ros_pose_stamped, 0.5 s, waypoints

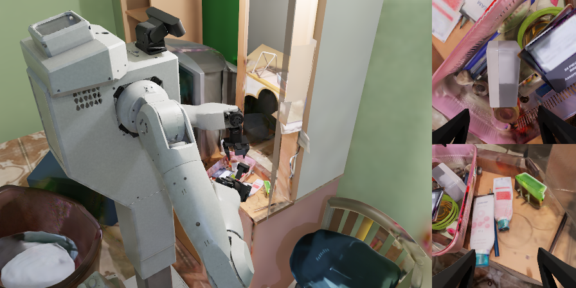R 380 -122 100, 73 31 -61, 34 -94 -8, 60. L 500 66 98, 2 -4 -100, -89 46 -4, 65. Camera -426 -1042 1155, 49 67 -56, 81 -59 0
right_pose: {position: {x: 0.3796, y: -0.1220, z: 0.0997}, orientation: {x: -0.887, y: -0.138, z: -0.428, w: 0.110}}
right_gripper: {position: 0.0597}
left_pose: {position: {x: 0.5001, y: 0.0657, z: 0.0981}, orientation: {x: 0.520, y: -0.854, z: 0.025, w: 0.001}}
left_gripper: {position: 0.0654}

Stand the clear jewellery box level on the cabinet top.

right_pose: {position: {x: 0.3782, y: -0.1238, z: 0.0994}, orientation: {x: -0.887, y: -0.138, z: -0.427, w: 0.110}}
left_pose: {position: {x: 0.5100, y: 0.0780, z: 0.0739}, orientation: {x: 0.506, y: -0.860, z: 0.061, w: -0.026}}
left_gripper: {position: 0.0651}
